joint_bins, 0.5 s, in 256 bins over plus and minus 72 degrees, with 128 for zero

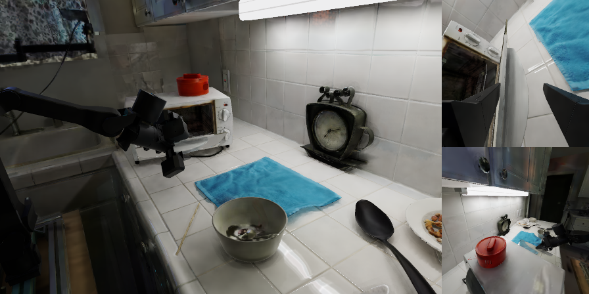R joints -4 89 63 -9 -23 37, 450 36 101, 78 33 -53, -15 -73 -67, 58. Camera 207 -679 400, 42 83 -38, 88 -47 -7

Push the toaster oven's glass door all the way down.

125 134 128 122 133 111 165
